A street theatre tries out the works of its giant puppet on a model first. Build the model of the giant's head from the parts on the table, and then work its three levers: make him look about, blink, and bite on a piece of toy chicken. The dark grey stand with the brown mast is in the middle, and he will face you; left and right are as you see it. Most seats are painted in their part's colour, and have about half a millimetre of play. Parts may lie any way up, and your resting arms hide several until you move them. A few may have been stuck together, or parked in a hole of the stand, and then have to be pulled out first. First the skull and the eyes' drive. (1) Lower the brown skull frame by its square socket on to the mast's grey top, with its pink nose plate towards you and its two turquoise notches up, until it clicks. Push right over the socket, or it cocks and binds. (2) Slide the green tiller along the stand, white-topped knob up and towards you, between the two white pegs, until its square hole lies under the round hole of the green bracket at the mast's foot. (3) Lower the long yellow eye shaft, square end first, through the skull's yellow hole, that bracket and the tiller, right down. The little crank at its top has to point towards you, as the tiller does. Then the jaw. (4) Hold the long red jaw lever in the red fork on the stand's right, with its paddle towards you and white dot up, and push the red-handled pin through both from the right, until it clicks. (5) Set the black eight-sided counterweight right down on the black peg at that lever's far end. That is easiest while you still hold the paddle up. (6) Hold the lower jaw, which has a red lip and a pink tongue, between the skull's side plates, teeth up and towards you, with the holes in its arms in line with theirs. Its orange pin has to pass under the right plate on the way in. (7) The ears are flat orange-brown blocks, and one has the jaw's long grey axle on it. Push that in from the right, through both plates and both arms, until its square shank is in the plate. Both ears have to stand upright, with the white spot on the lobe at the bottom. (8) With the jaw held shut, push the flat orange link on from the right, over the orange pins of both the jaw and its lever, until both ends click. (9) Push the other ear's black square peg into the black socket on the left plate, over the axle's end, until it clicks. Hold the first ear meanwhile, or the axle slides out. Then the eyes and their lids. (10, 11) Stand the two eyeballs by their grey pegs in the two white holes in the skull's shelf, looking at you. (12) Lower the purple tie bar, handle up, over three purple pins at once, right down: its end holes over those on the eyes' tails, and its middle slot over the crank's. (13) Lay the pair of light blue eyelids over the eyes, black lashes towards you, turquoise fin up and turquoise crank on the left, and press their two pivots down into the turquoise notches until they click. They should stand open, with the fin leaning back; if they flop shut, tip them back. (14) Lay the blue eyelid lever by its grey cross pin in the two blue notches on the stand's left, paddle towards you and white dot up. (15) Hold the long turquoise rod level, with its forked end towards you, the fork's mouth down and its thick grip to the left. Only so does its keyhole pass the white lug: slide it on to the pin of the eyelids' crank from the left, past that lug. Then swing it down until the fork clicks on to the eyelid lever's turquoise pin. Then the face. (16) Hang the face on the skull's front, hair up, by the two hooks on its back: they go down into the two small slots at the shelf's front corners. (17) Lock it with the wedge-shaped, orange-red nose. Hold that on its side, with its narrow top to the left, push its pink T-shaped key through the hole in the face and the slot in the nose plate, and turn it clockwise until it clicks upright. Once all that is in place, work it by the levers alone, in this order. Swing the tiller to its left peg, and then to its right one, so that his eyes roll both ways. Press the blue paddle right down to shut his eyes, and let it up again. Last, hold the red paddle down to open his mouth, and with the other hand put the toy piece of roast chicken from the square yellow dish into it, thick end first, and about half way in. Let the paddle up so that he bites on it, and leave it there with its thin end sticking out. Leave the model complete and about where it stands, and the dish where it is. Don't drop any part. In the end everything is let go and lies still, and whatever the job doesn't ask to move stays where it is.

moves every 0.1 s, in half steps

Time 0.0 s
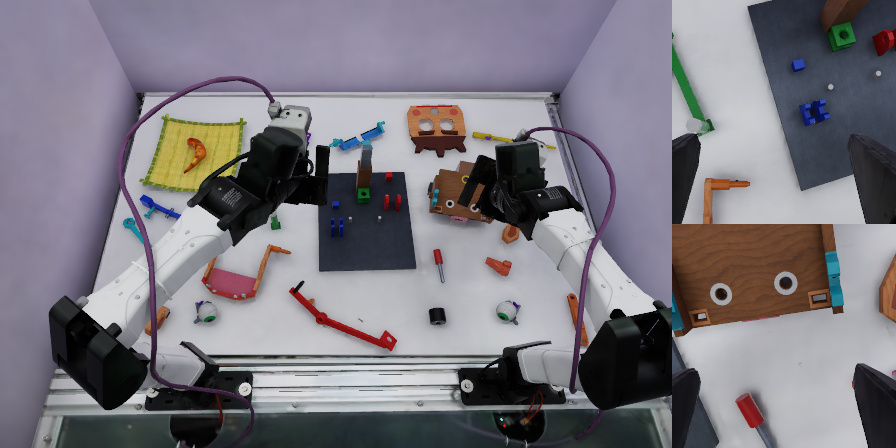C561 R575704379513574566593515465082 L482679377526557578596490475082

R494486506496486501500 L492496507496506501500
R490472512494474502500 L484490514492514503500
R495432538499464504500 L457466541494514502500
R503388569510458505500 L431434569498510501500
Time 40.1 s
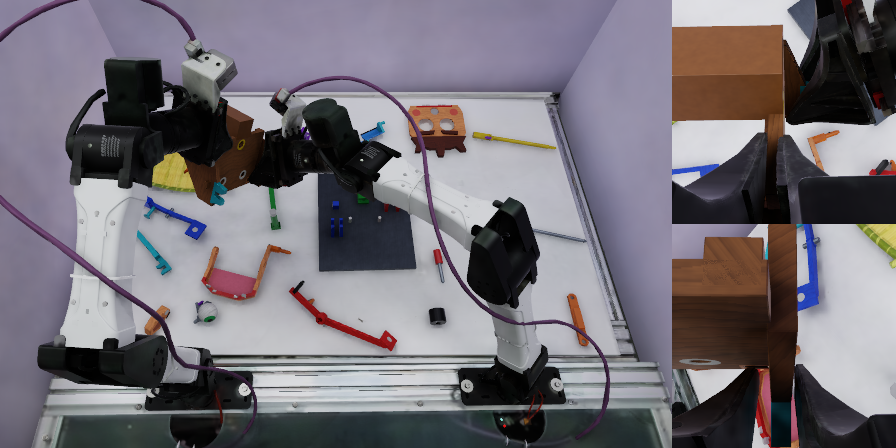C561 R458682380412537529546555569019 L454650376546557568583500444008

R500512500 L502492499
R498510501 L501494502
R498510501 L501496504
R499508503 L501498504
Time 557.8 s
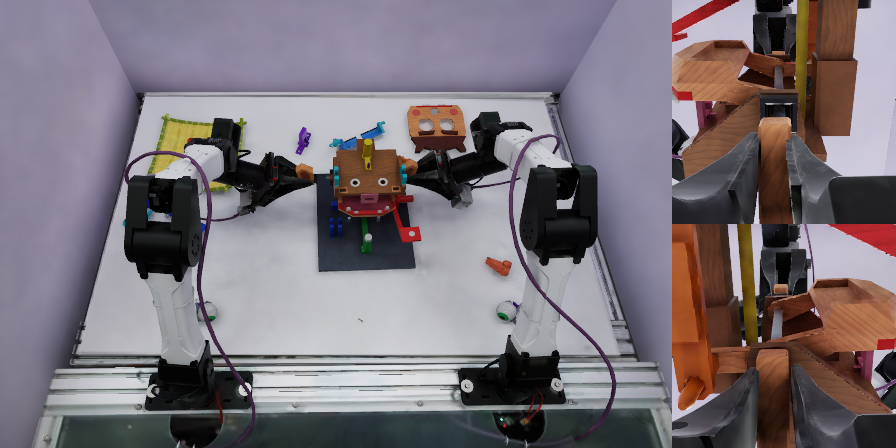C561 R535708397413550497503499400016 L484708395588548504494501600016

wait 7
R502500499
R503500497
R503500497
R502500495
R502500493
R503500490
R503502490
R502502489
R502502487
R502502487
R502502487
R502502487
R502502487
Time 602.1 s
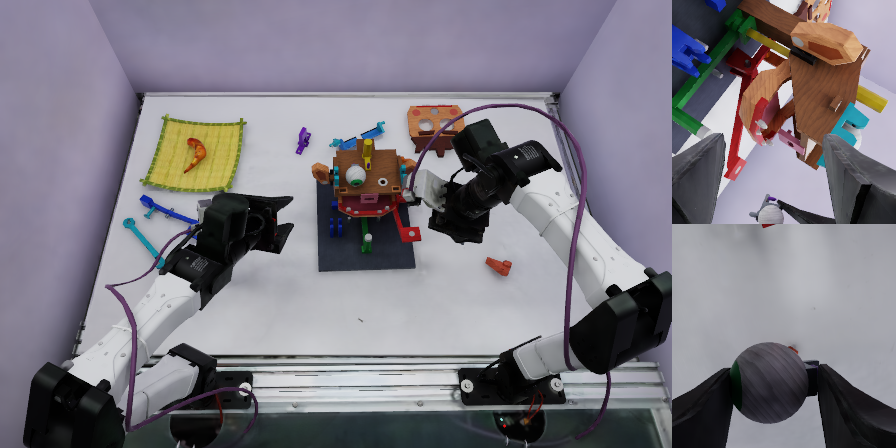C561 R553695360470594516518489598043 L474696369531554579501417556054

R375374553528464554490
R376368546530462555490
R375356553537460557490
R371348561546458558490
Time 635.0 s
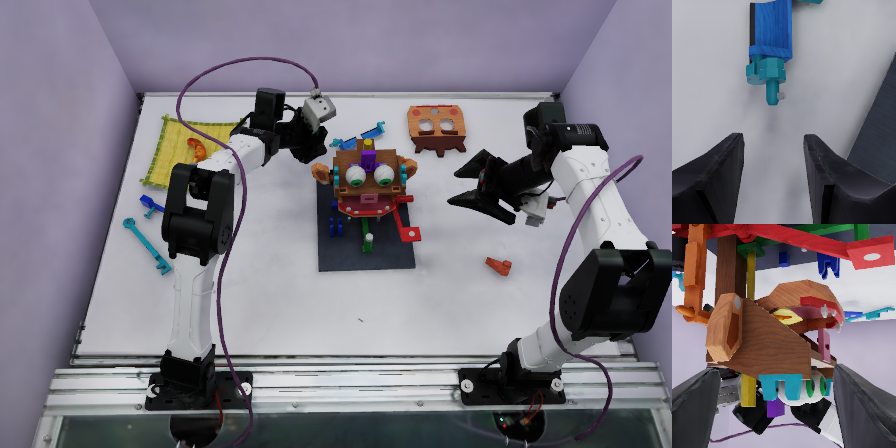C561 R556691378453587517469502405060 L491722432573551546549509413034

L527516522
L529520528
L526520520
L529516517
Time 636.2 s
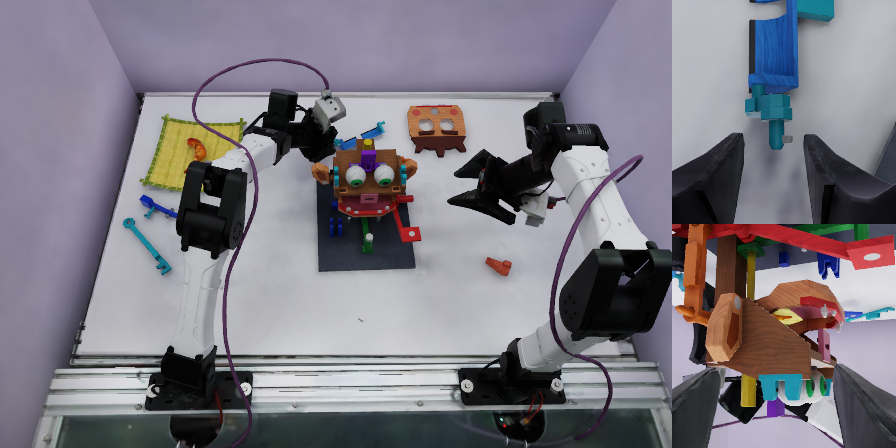C561 R556691378453587517469502405060 L496728436573551546549508413034

L517498513
L515496514
L515496514
L515496514
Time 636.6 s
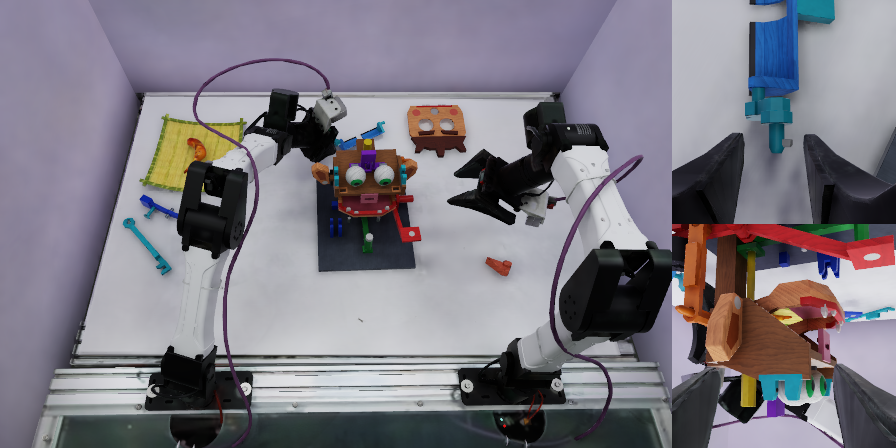C561 R556691378453587517469502405060 L497728437573551546549509413034

L514496510
L509498507
L503498503
L499498504
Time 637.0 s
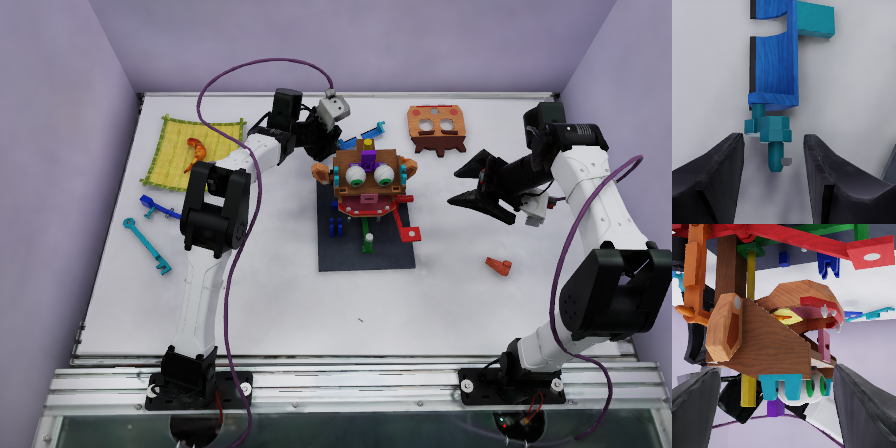C561 R556691378453587517469502405060 L498728437573550547549510413034

hold
hold
hold
hold
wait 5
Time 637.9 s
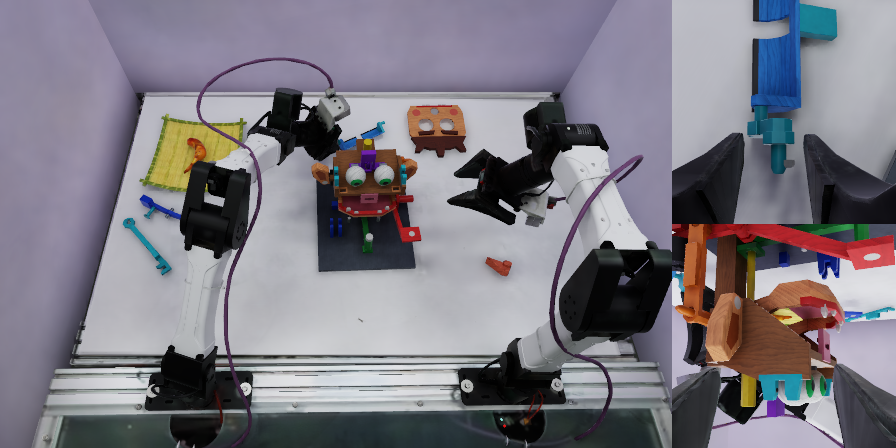C561 R556691378453587517469502405060 L498727438573550547549510414034

L497502499498500501466
L497502499498500501466
L497502499498500501477
L497502499498500501486
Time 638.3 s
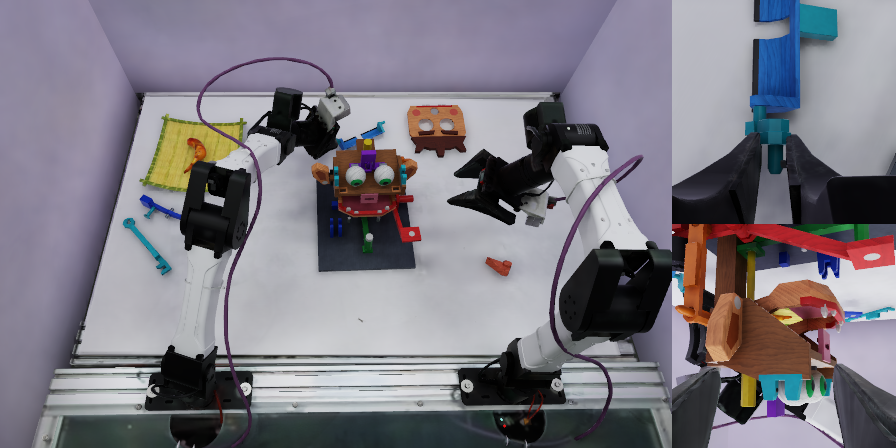C561 R556691378453587517469502405060 L498727438573550547549510414015

L497502499498500501486
L499502498498500501486
hold
hold
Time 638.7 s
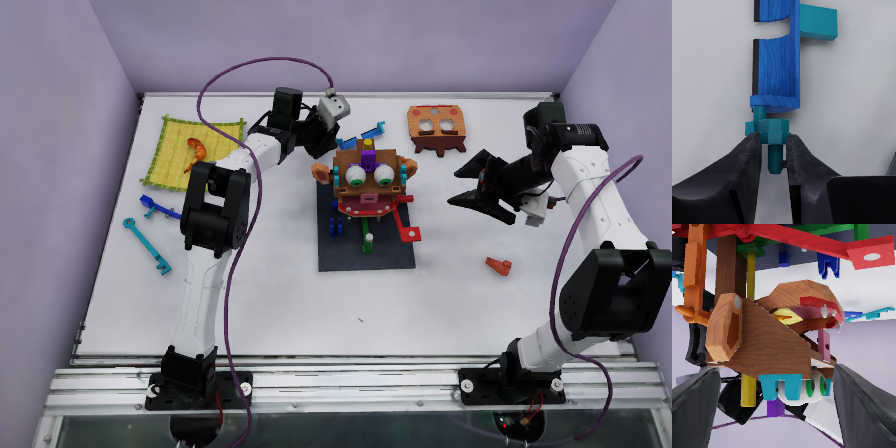C561 R556691378453587517469502405060 L498727438573550547549510414015

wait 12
R484476521522490509500 L499486490494500500490
R465450540545480520500 L498470484489500498490
R449420546572466529500 L499440475480498492490
R436396546589458536500 L503410467474498486490
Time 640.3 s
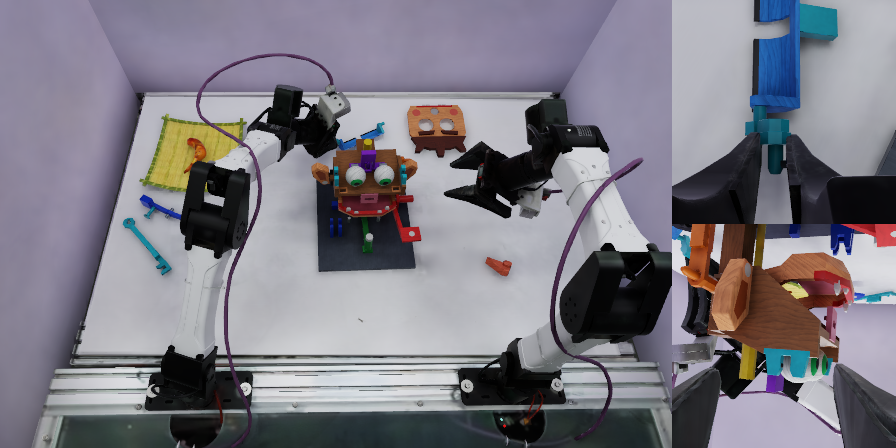C561 R553686382445579526475514404060 L498726437572553545550505414015

R432378529600450536500 L505366454470498477490
R430366517608446535500 L506324445470498468490
R433364496611442532500 L503288437472496463490
R438364482615440529500 L498268435474496458490
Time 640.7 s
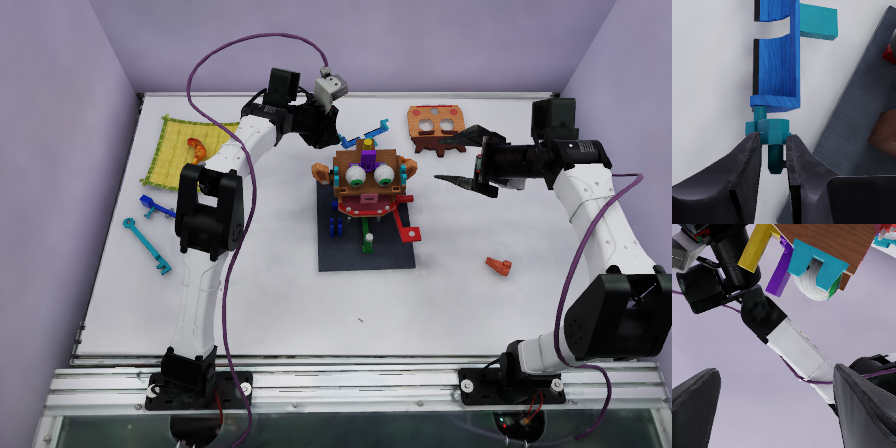C561 R545671383427554542490551415060 L499711430576553538552485416015

R446368462616438526500 L496270423472496459490
R451372447616436522500 L494288411469496460490
R458386430613438519500 L497306397465498462490
R465398419610442516500 L500318387463500462490
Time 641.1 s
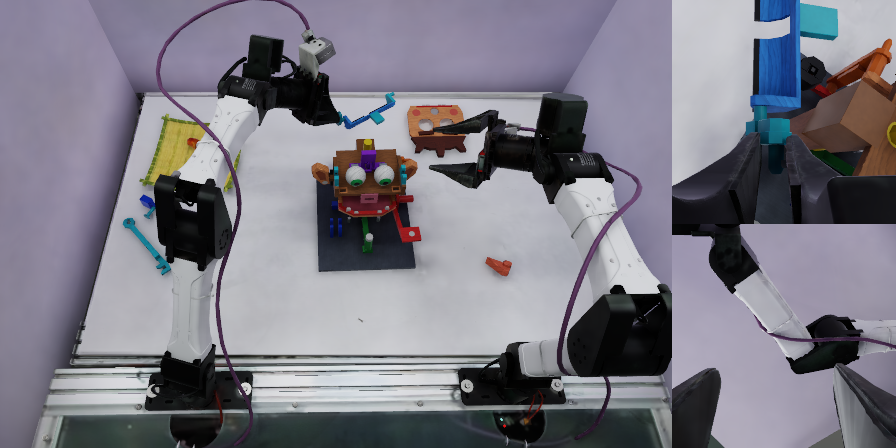C561 R538656377412526539500584445060 L499684421582545534552465422015

R471418415602446512500 L502326376462500460490
R478432416594452509500 L502328370464500460490
R486448433579462506500 L506338358462502460490
R491466446561470504500 L507358347459504462490
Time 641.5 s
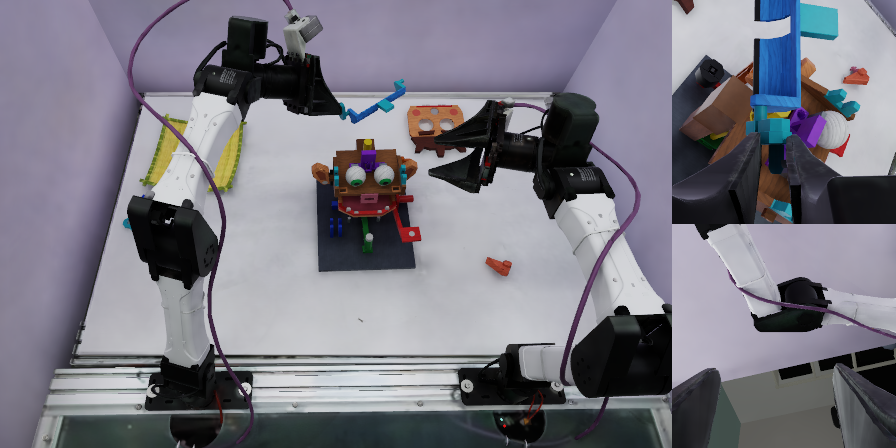C561 R536647366404509527503598479060 L499661404588536530546445430016

R494480466543480502500 L511390337452506466490
R495488480530488502500 L512412332446508468490
R497494491522492501500 L512430326447510470490
R497496492517494500500 L510434322449512471490
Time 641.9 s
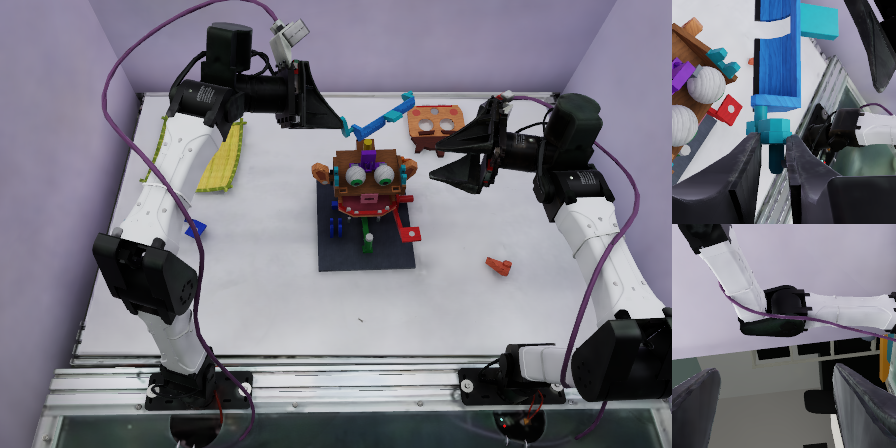C561 R535646364403506522503599489060 L499650385592531524539427444016

R496496495515496501500 L506444334457514475490
R497496497513498500500 L502446351464514477490
R497496497511498500500 L501460385474512482490
R499498498508498499500 L501476413479510484490
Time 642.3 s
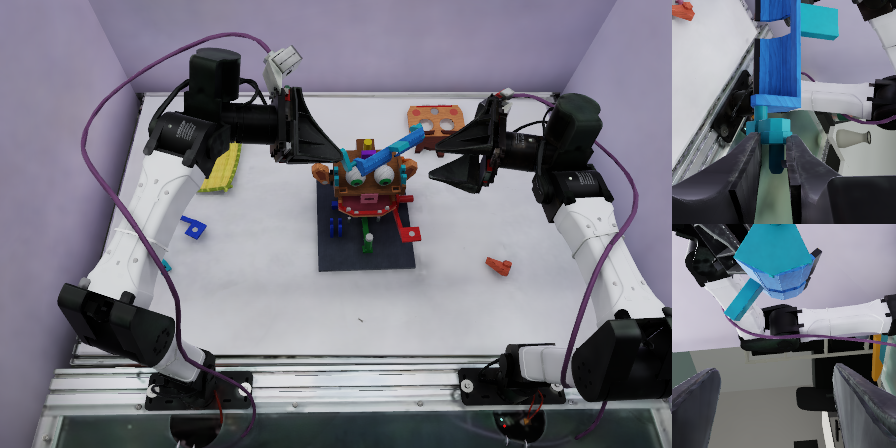C561 R535645363402505521503600493060 L499643363595526515530414459016

L503486448488508490490
L504494469495508491490
L506496481500508494490
L505496483502508495490
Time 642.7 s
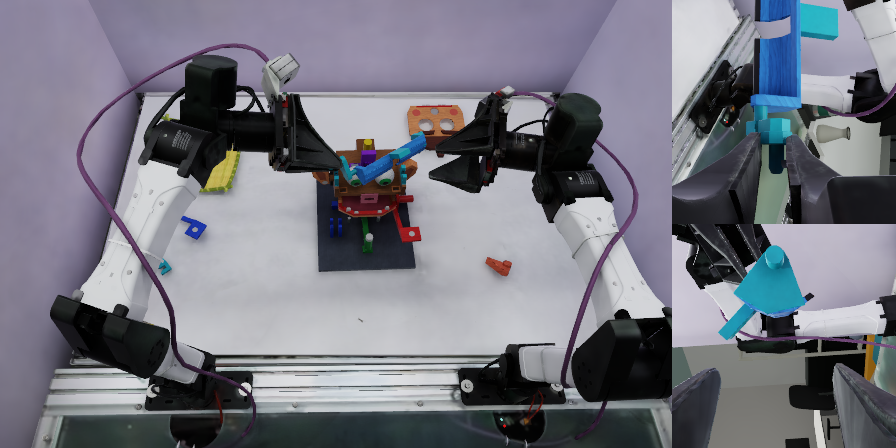C561 R535645363402504520504600496060 L498641358596525513527410465015

L505498485504508494490
L505498485504508494490
L503498486504506494490
L502492489505504496490
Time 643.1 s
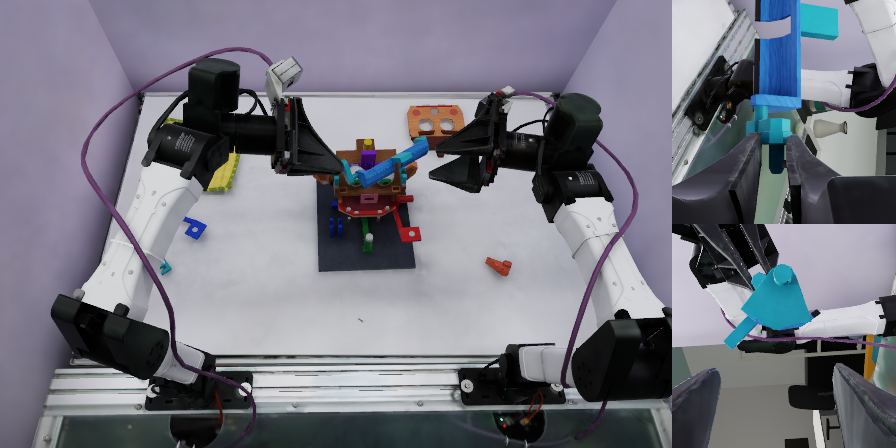C561 R535645363402504520504600496060 L499642357597523510525410465015

L499490492506502498490
L501492496
hold
hold
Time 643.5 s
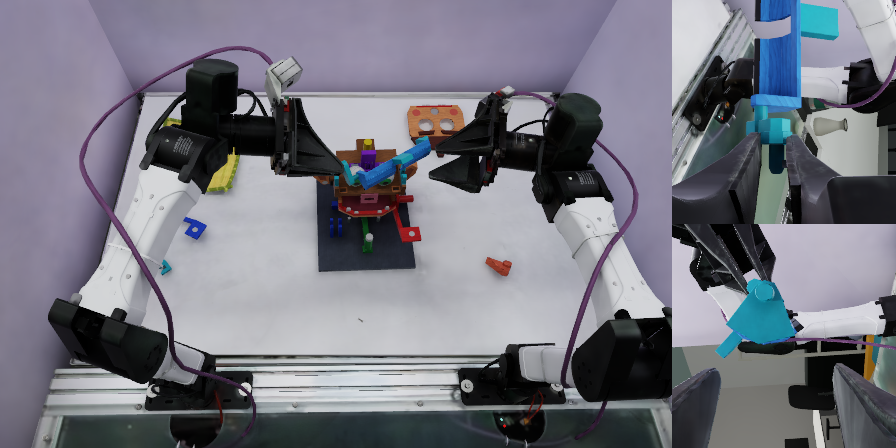C561 R535645363402504520504600496060 L499641356597522509524410463016

hold
hold
hold
hold
hold
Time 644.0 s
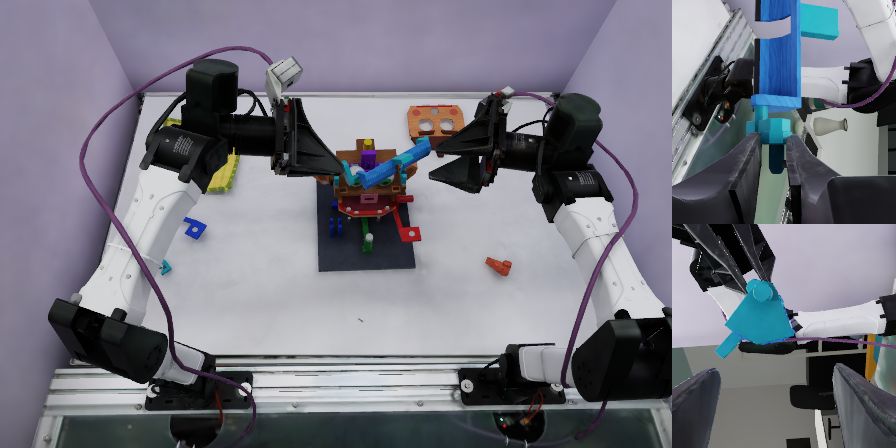C561 R535645363402504520504600495060 L499641356597522509524410463016

hold
hold
hold
hold
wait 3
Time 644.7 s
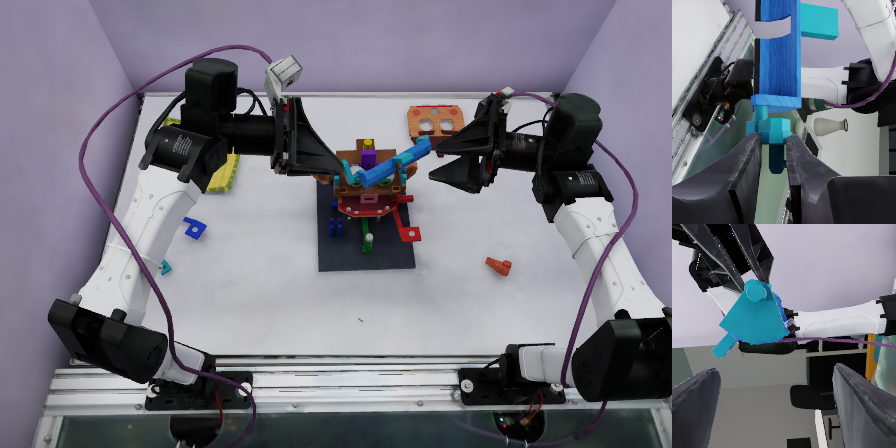C561 R535645363402504520504600495060 L499640356597522510524410462016

L499502503
L499504503
hold
L501502502
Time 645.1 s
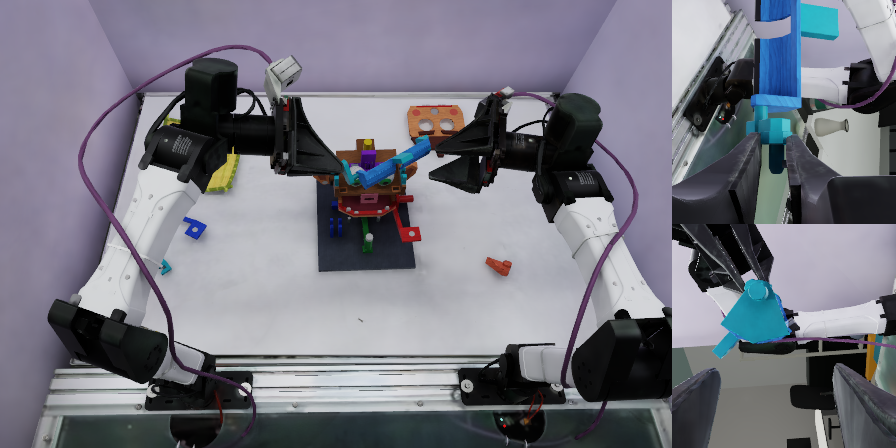C561 R535645363402504520504600495060 L499641356597522510524411462016

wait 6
R483496506497504499500
R469492509496506495500
R467492510496506495500
R469500513496506495500
R474512518495508498500
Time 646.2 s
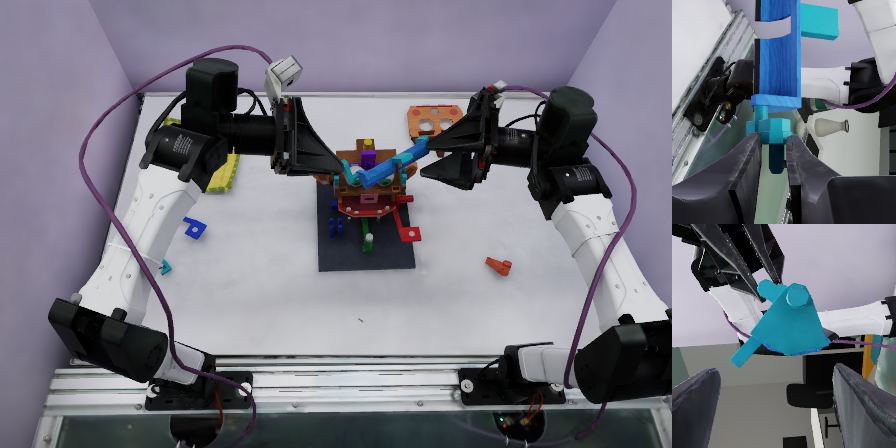C561 R531642362402505520505600497060 L499641356597522510524411463016

R481518519495506498500
R481514518496506499500
R483512517496504499500
R480512516
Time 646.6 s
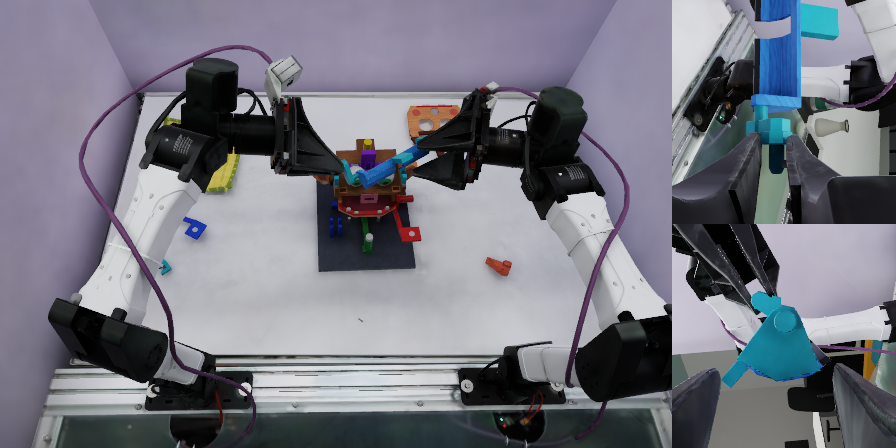C561 R527643363402507520506600495060 L499641356597522510524411463016

R478510514
R478508514
R479506514
R486504514
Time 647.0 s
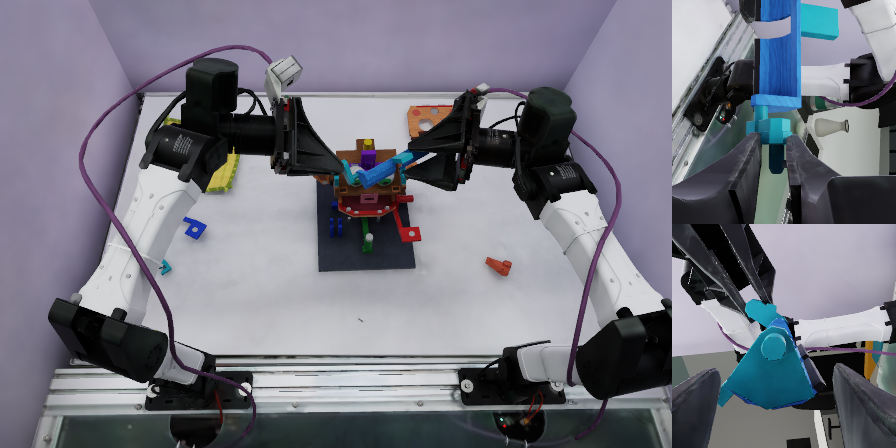C561 R524644363402507520506600494060 L499641356597522510524411463016

R492504513
R496504512
R498504511
R497504510
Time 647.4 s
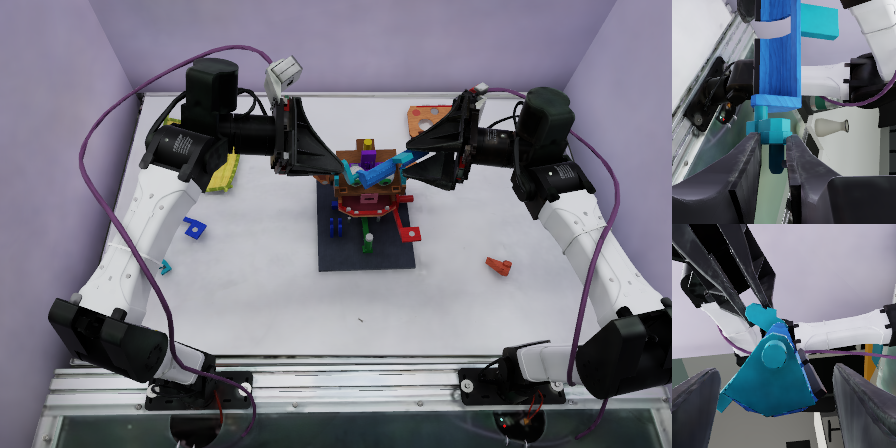C561 R524644363402507520506600494060 L499641356597522510524411463016

R497504510
R497504510
R498506507
R499506504
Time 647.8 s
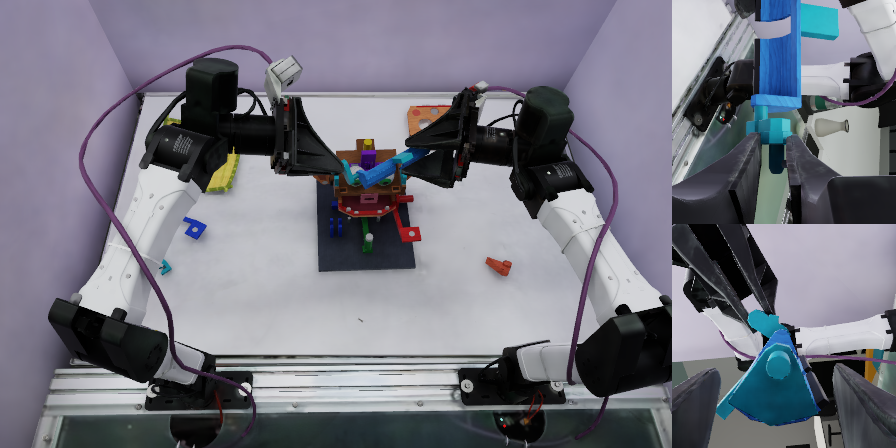C561 R524644365403507522506600495060 L499641356597522510524411463016

R500506500
R499506498
R499506498
R499506498
R501506497
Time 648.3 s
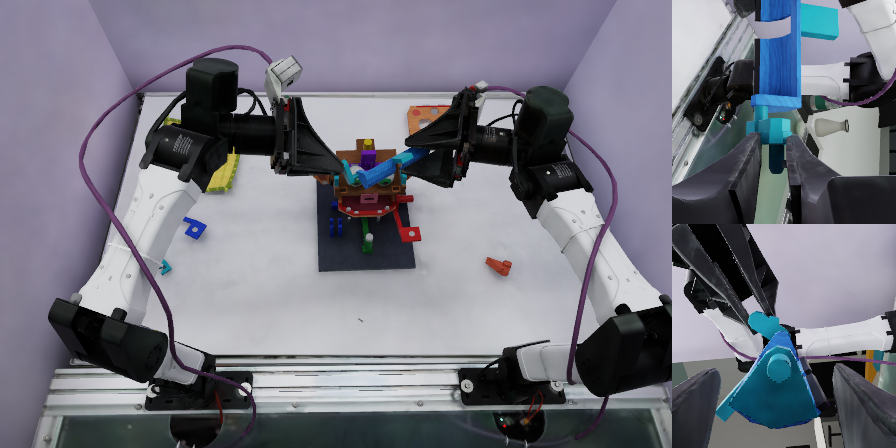C561 R524644365403507522505600495060 L499641356597522510524411463016

R502506499
hold
hold
hold
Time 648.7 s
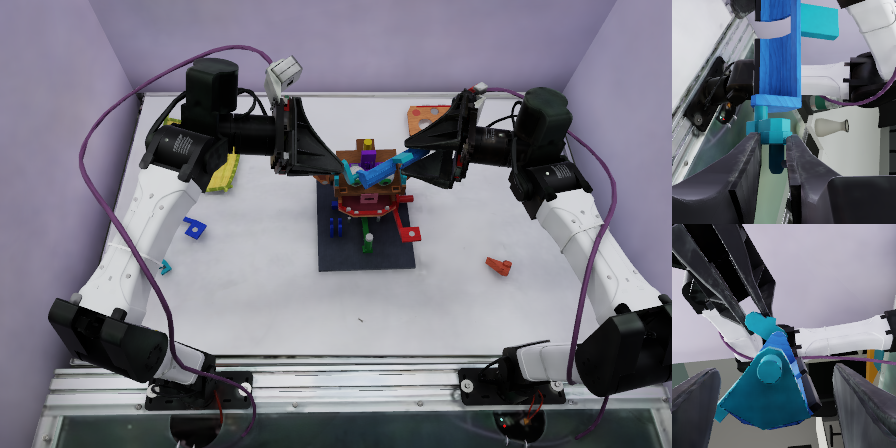C561 R524645365403507522506600494060 L499641356597522510524411463016

R501500497500498500460
R501500497500498500460
R500500500500498500460
R500500500500500500463
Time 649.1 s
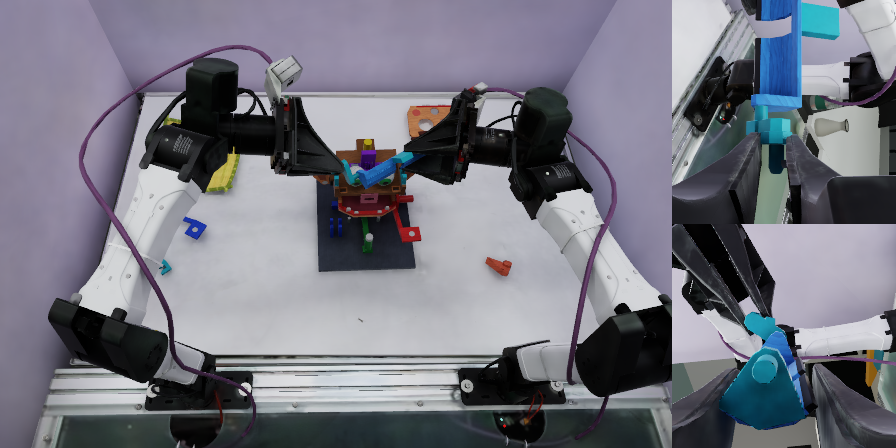C561 R524645365403507522506600494038 L499641356597522510524411463015

R500500500500500500463
R500500500500500500463
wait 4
L501500502500500500514
L500500500500500500513
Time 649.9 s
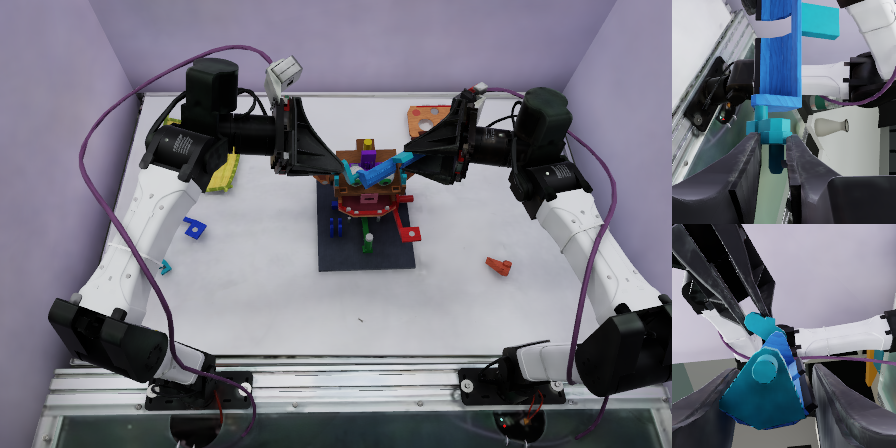C561 R524645365403507522506600494038 L499641356597522510524411463021

L501500502500500500512
L500502500
L500502500
L500502500
L499502503
L500502500
L500502500
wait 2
L485502495498502501500
L470502487496504501500
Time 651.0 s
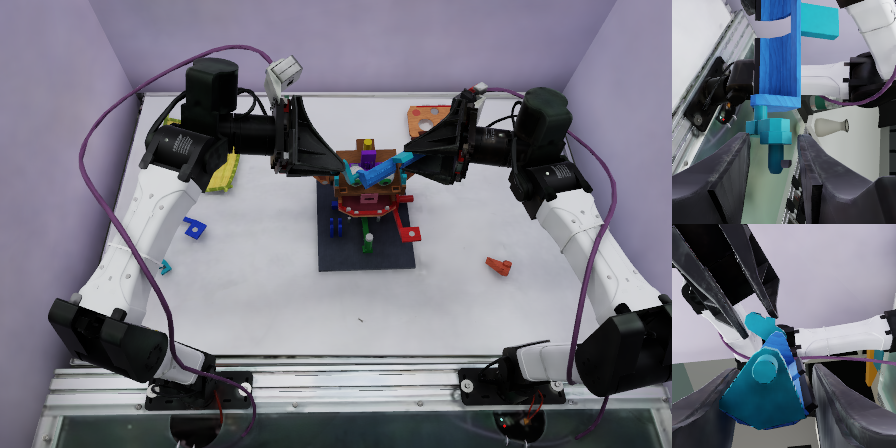C561 R524645365403507522506600494038 L499641356597522510524411462028

L470502487
L464496488
L464490489
L464488489
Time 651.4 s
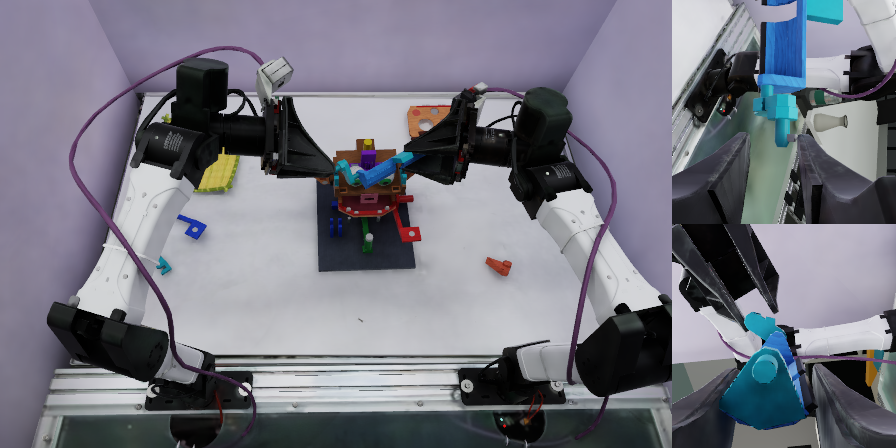C561 R524645365403507522506600494038 L495641355597523509525410464028

L467490491501502497500
L473496490
L476498492
L476494492
